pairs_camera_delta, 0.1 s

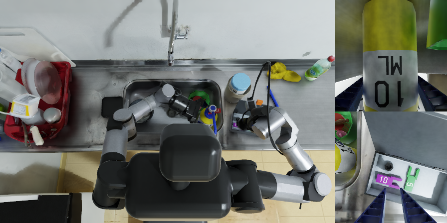R 379 65 1076, -1 2 100, 100 -8 2, 29. L 218 36 1158, 84 43 33, 33 -89 31, 88. Camera 1218, 0 -33 -94

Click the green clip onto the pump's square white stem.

R: position x=+28 y=+18 z=+0 rotation rx=+1.3 ry=+3.6 rz=+12.0 grip=+1 | L: position x=+0 y=+0 z=+0 rotation rx=+0.0 ry=+0.1 rz=+0.0 grip=-40
